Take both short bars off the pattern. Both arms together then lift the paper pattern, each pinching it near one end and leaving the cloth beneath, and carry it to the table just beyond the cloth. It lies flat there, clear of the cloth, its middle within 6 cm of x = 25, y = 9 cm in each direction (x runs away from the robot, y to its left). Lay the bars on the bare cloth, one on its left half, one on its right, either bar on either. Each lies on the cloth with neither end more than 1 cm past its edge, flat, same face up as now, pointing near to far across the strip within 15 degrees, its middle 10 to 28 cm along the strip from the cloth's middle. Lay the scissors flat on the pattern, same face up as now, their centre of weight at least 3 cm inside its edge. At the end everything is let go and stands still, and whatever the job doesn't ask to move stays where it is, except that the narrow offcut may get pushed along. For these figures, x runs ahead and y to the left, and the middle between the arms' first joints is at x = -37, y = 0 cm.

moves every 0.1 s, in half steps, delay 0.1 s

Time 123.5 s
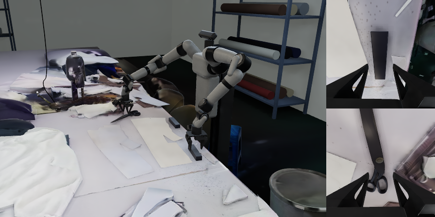C520 R434702771499600501428499569061e500612794 L547701625499600500598501522062e601580631

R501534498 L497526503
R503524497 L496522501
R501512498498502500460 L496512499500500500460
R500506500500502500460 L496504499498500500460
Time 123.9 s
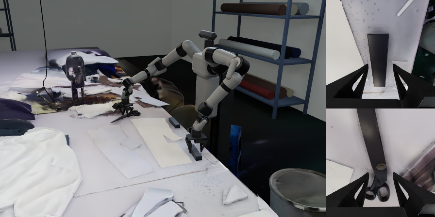C520 R434708770500600501428499569054e499615792 L547706625499600501598501522055e599583630

R500502502500502500460 L495500497498500500460
R500500500500502500467 L498502500500500498466
R500500500500500500467 L498502500500500498466
R500502502500500500467 L498500500498500500466
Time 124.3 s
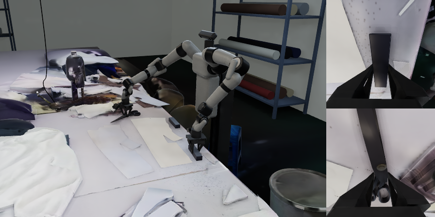C520 R434708770500600501428499569034e499616792 L547706625499600501598501522035e599583630

R500486502 L498476500
R500470502 L498452500
R502448500 L495436497
R492426502 L483428488
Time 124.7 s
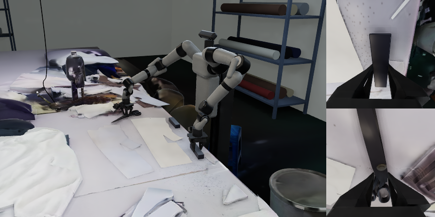C520 R436707769502600500428501569034e500615793 L549703626502600501597498522035e601581630

R486436501 L479448489
R488460503 L485474497
R497480503 L488488501
R498482500 L488488501
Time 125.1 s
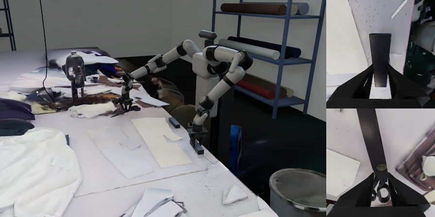C520 R435698769501600501428500570034e500610795 L548696625500600500597500522035e604577632

R496478499e497476497 L488488501
R493478497e497474497 L488488501
R486480501 L487490499
R486484503 L491492496
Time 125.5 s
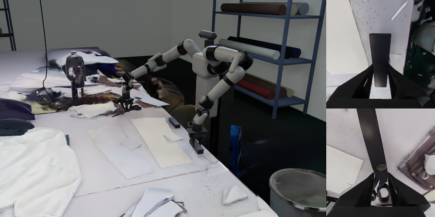C520 R436697769502600500428501569034e499608795 L548696625500600500598500522035e604576633

R490488502 L495494497
R490490502 L498496499
R492490502
R494492501
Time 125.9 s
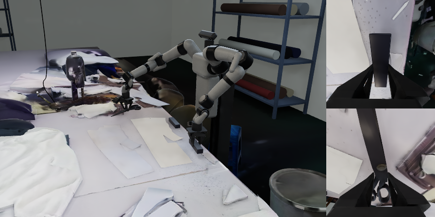C520 R435696769501600500428501569034e499607795 L547695625499600499598501522035e604576633

R495494503
R498496500
R499498496
hold
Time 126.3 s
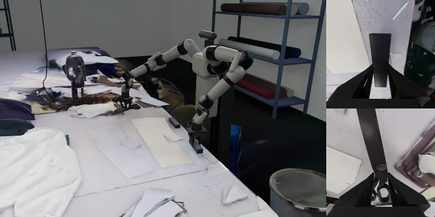C520 R434695769500600501428500569034e499607795 L547695625499600500598501522035e604576633

hold
R499500478500490500490 L486500503500514500490
R496500456498478500490 L473500506500528500490
R494498430498466500490 L465502506500536500490
R495498417498462500490 L461504509500538500490
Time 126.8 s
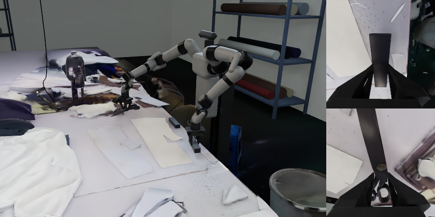C520 R434696765500600501422499562034e499606793 L544694627499600501600501510035e603577632

R495496446498476500490 L478504503498522499490
R494498450499478502490 L478504503498522499490
R493500446500470502490 L472504503500532498490
R496502458500478500490 L476502502500524500490
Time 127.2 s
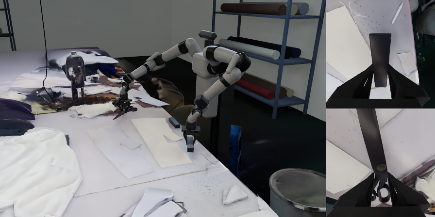C520 R432695754498600500411499545034e497605788 L539695629500600501599500489035e600579631

R500498440498476500490 L470502505499524502490
R495498435500468502490 L471504507500532500490
R496498456500476502490 L475504508500524500490
R497498445500476500490 L470502505498524500490
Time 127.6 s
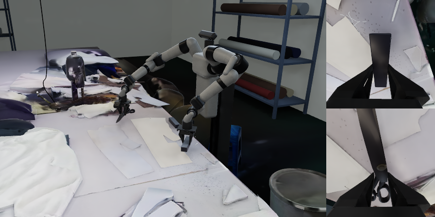C520 R432695743498600499404498528034e496605782 L534695630500600501595501470035e597581629

R495500435500468500490 L472504504498532499490
R497500453500476502490 L474504504500522500490
R501498442499474502490 L468502505500522502490
R495500437502468501490 L469504507500532500490
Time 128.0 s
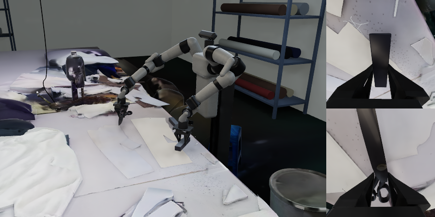C520 R431695733497600498401497511034e495605776 L529695632500600500588500453035e594584628

R496500456502478500490 L476504504498524500490
R500498440500476500490 L471502507500524502490
R499500434500468502490 L469502507500532500490
R498500455500476502490 L470502505500522502490
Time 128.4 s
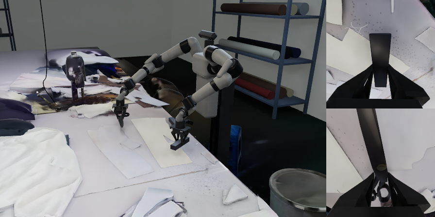C520 R429696723497600498400496493034e494605770 L525695633501600500577500437035e590586628

R501500444500474500490 L465500510501522504490
R496500439502468501490 L465502510502532500490
R496498456500478502490 L471504509500524500490
R503496442499476502490 L463500511501522504490
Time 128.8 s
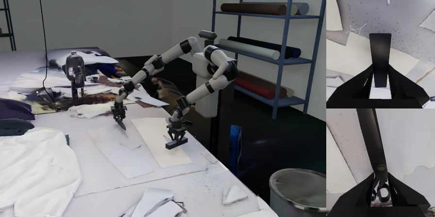C520 R428696713496600498403495474034e494606763 L520695634501600500564499423035e585590627

R497500435502468501490 L466502512502532501490
R499500451502478501490 L470502511502524501490
R507504441500476500490 L466504512501522504490
R504510437500470500490 L470508511500528502490
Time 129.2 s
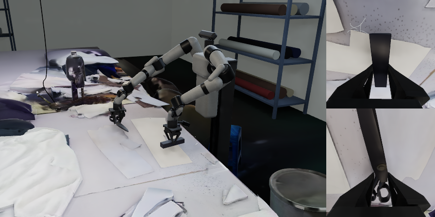C520 R427695703494600497409493458034e495607754 L515695635500600500549500413035e580593627

R503510452502478500490 L470508511502522501490
R514524462501486498490 L476518512504514501490
R511536475501490498490 L488530511502512500490
R511540485501492498490 L494536508501510498490
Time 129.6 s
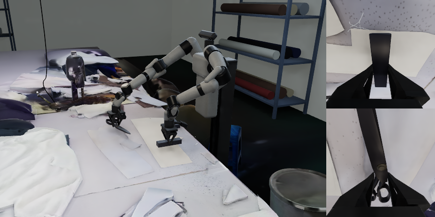C520 R426697695493600496416492447034e497609745 L510696636499600499536500407035e576596627

R516538488501492498490 L495528512504508499490
R512530489501494498490 L488520511502506501490
R508514484 L491514506
R508508482 L494514508
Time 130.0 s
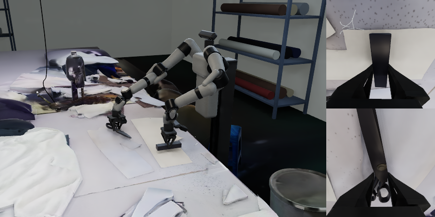C520 R426704695494600498417494445034e498615743 L509701637500600499531499405035e574600628

R508508484 L497516505
R505510488 L497518503
R506510490 L497516505
R507510488 L496516507
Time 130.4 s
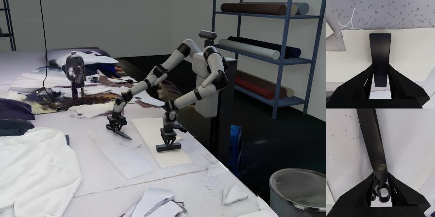C520 R427706695494600498417494444034e498618743 L509703637500600499531499405035e573601628

R507508486 L495516505
R505502486500496500534 L493512506502498501522
R505500486498496500534 L495506503502498501522
R505498488498498500530 L495506503502498501520
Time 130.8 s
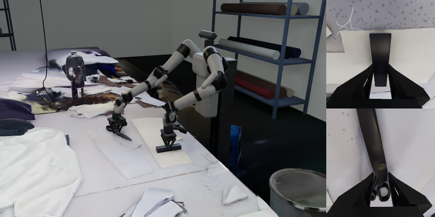C520 R427707694494600498418494444047e499620743 L508704637499600500531500405043e573602628

R507504494500498498510 L508514506
R506506499 L512518509
R508508500 L512520509
R512510499 L510516506
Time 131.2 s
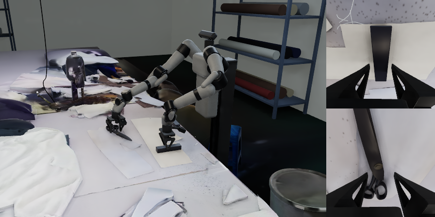C520 R426706692493600496418492443066e499620743 L507703637498600500531500405055e572602628

R502504501 L512512505
L507508504
hold
hold
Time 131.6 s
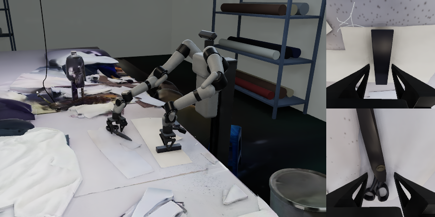C520 R427707693494600497418493443066e499620743 L508704637499600500531501405055e572602628

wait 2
R500480498 L500482500
R500462498 L500466500
R491432506 L501434498
R487414513501504506500 L503408495
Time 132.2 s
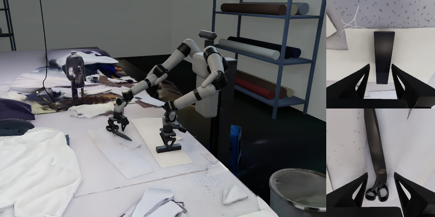C520 R430703690497600496420495441066e498615744 L508702638499600502532502405055e573600628

R505428532503508505500 L507412496
R528444532499508504500 L514428497
R541464535500508502500 L521442501
R542482546500510502500 L519454502
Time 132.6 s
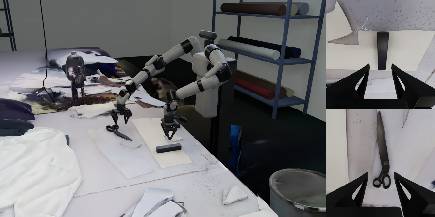C520 R435692692496600497418495443066e495605753 L509688639498600501532502405055e577591627

R549492542500508502500e497486573 L510464498
R558496538500508502500 L512472499
R533498527500506502500 L511480502
R534504529502506500500 L504486501
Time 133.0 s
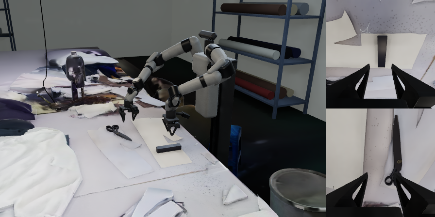C520 R448690700496600498415495447066e495601768 L512682639499600501532501405055e581587628

R546498528500508500500 L502492500
R563500532500506500500 L502494501
R537500524 L502494501
R531498526500506502500 L502494501
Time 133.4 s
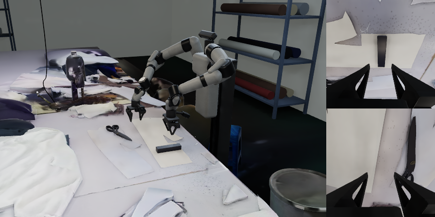C520 R459690704498600498414497449066e495599775 L513681639499600501532501405055e581586628

R544496529500508502500 L502496500
R565500532500506500500
R537500524
R535500527500506502500
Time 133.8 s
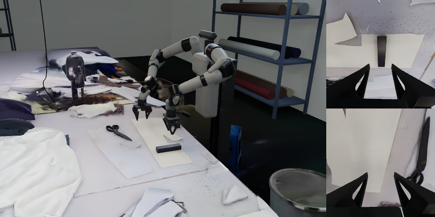C520 R469690709498600498412497452066e496598781 L513681639499600500532501405055e581586628

R548500530500508502500
R567502533502508500500
R540504523
R537502524500504500500
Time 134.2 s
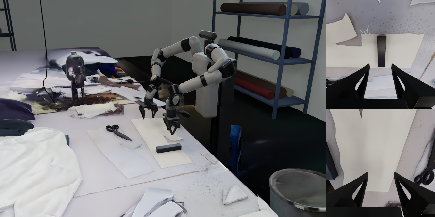C520 R479690714497600499410497456066e498598786 L513681639499600500531501405055e581586628

R550502529500506500500
R568504535501508498500
R543506525
R538502524502504500500
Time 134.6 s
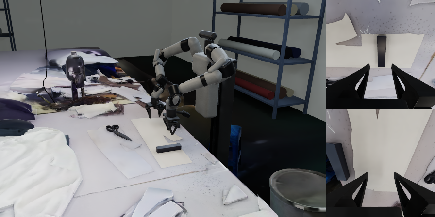C520 R489690719499600499409498459066e499599790 L513681639499600500531501405055e581586628

R550502529500506502500
R569504533502508500500
R545506526501506498500
R540504523500504500500
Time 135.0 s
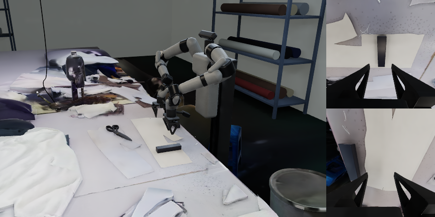C520 R500690724499600500407499462066e501602794 L513681639499600500531501405055e581586628

R550502527500506502500
R572504534501506498500e512522518
R547506524e506504507
R536506520502504500500
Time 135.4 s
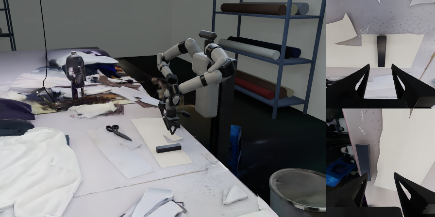C520 R511691728500600499406500465066e503606798 L513681639499600500531501405055e581586628

R529506518501506504500
R546512522501506498500
R538512520e506512507
R526508516e502500501
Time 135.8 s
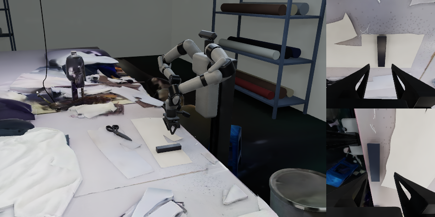C520 R519692732501600500405501468066e505611800 L513681639499600500531501405055e581586628

R508504508
R497510505501504504500
R499516506
R501518506e490486486
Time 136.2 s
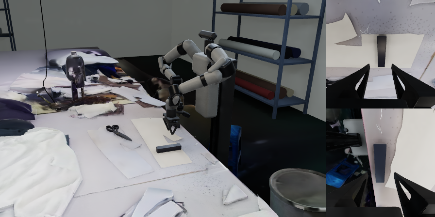C520 R522694733501600499405500469066e506611800 L513681639499600500531501405055e581586628

R497516505e488478482
R489510498
R489510496
R494512501
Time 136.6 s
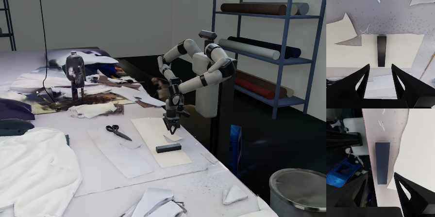C520 R523696734501600500405501469066e505610799 L513681639499600500531501405055e581586628

R496512501
R497510503
R496506501e496492493
R494502501e496492493
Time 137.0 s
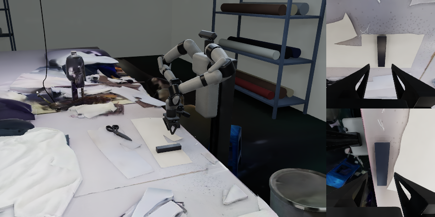C520 R523698734501600500405501470066e505610799 L513681639499600500531501405055e581586628

R492500500
R492500500
R492500500
R493500497
R494500499
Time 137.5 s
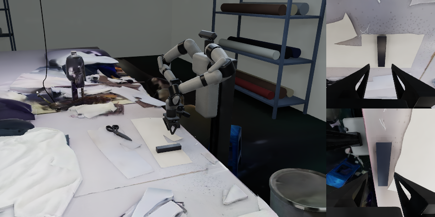C520 R523698734501600500405501469066e505610798 L513681639499600500531501405055e581586628

hold
hold
hold
R496520499
R493538497
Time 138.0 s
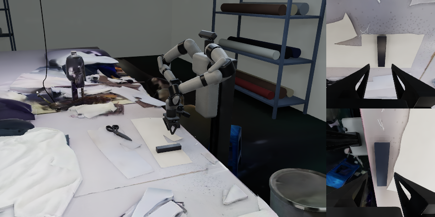C520 R522699734499600500405500470066e504610798 L513681639499600500531501405055e581586628

R499542496
R514538499
R510522498499500496460
R510508498499500496460
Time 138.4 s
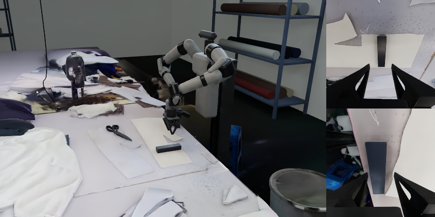C520 R520706734498600500405498470059e504613796 L513681639499600500531501405055e581586628

R508500498499500496460
R503500497500500500466
R503500497500500500466
R503500497500500498466
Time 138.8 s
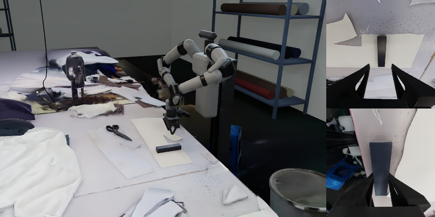C520 R521706734500600501405500470034e504613796 L513681639499600500531501405055e581586628

R501476498
R501452498
R501436494
R495434489
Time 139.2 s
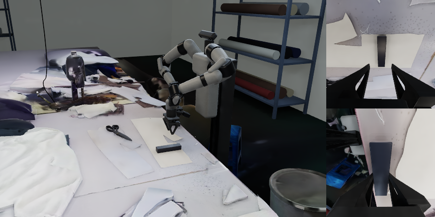C520 R522702736501600502404502471034e504611797 L513681639499600500531501405055e581586628

R498458490
R500480492
R501490494
R501490494
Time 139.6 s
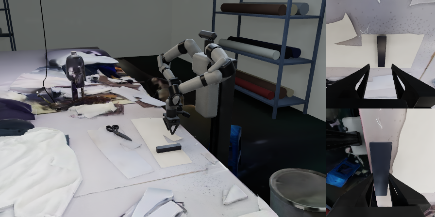C520 R522696735501600502404501470034e504608798 L513681639499600500531501405055e581586628

R501492494
R500492492
R501492494
R499494496
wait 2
